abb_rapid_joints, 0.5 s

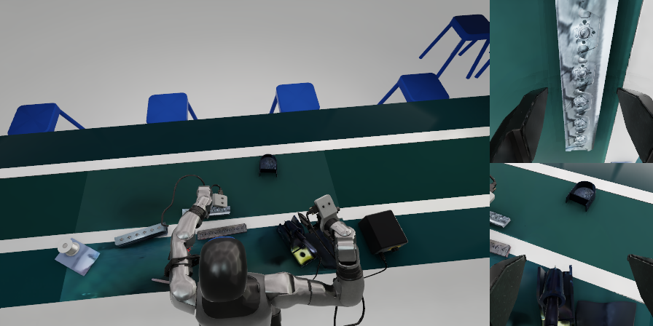R joints 12 -76 -73 -21 73 81 35, 233 -275 264, 76 32 -57, 38 -93 -2, 82. L joints -88 22 -83 55 -1 29 -73, 358 103 24, -1 10 -100, -100 3 1, 57. Camera -98 -43 1153, 51 -3 -86, -9 -100 -2
T_ROB_R: MoveAbsJ [11.7,-75.7,-73.4,-21.1,73.0,80.6,35.3], vmax, fine, tool0;
T_ROB_R: g_MoveTo 81.8;
T_ROB_L: MoveAbsJ [-87.8,22.1,-83.5,55.4,-1.2,29.4,-72.5], vmax, fine, tool0;
T_ROB_L: g_MoveTo 57.0;

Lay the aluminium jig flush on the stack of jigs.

T_ROB_L: MoveAbsJ [-86.4,20.5,-83.4,58.2,-1.2,28.0,-71.0], vmax, fine, tool0;
T_ROB_L: g_MoveTo 57.9;
